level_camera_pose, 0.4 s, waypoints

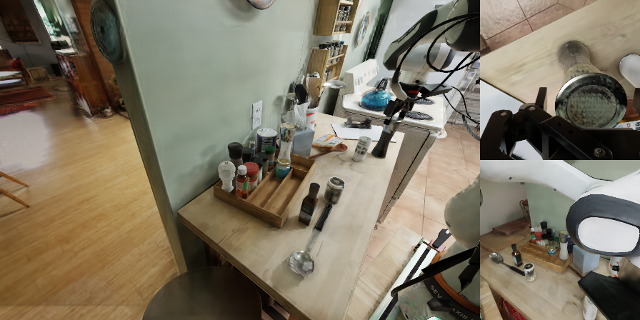R 664 362 816, 0 100 0, -90 0 -43, 88. Camera 533, 0 57 82, 100 0 0
R666591454500600500410500457088

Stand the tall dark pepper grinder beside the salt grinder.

R666591454500600500410500457048
